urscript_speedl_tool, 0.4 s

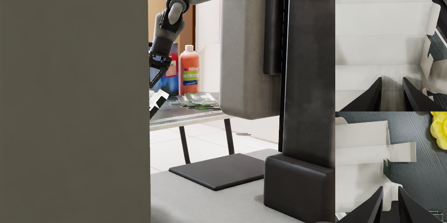R -51 170 1348, -30 95 -7, -14 3 99, 19. L -84 232 1214, 65 75 15, 20 2 -98, 25. Camera 247, 0 18 98, 100 0 0

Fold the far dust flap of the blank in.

speedl(in_tool([-0.034, 0.006, -0.032, 0.10, 0.48, 0.49]), a=5) # right
rq_move(198) # right
speedl(in_tool([-0.001, 0.000, 0.000, 0.00, 0.00, 0.00]), a=5) # left
rq_move(182) # left
